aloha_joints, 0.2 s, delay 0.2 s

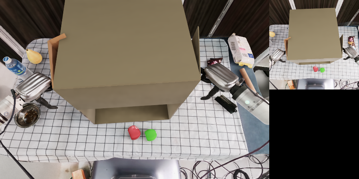R joints 53 -49 -6 -80 -95 59 40, 476 -264 290, -3 64 -77, 83 44 33, 105, tips -18 63 141, -24 158 141, -27 81 82, -41 81 70, -57 80 61. L joints -62 -52 28 -83 84 73 -36, 456 254 286, 7 -51 -86, 85 -42 32, 102, tips -17 61 142, -10 153 146, 9 80 89, 27 80 84, 43 78 76. Camera 207 -32 882, 40 1 -92, -2 -100 -2
[-1.081, -0.914, 0.489, -1.452, 1.462, 1.270, -0.628, 0.99, -0.017, 0.061, 0.142, -0.010, 0.153, 0.146, 0.009, 0.080, 0.089, 0.027, 0.080, 0.084, 0.043, 0.078, 0.076, 0.923, -0.864, -0.096, -1.398, -1.654, 1.022, 0.703, 0.99, -0.018, 0.063, 0.141, -0.024, 0.158, 0.141, -0.027, 0.081, 0.082, -0.041, 0.081, 0.070, -0.057, 0.080, 0.061]

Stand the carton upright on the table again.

[-1.059, -1.015, 0.460, -1.445, 1.342, 1.215, -0.524, 1.00, -0.017, 0.061, 0.142, -0.010, 0.153, 0.146, 0.009, 0.080, 0.089, 0.027, 0.080, 0.084, 0.043, 0.078, 0.076, 0.911, -0.968, -0.071, -1.372, -1.554, 0.963, 0.599, 1.00, -0.018, 0.063, 0.141, -0.024, 0.158, 0.141, -0.027, 0.081, 0.082, -0.041, 0.081, 0.070, -0.057, 0.080, 0.061]
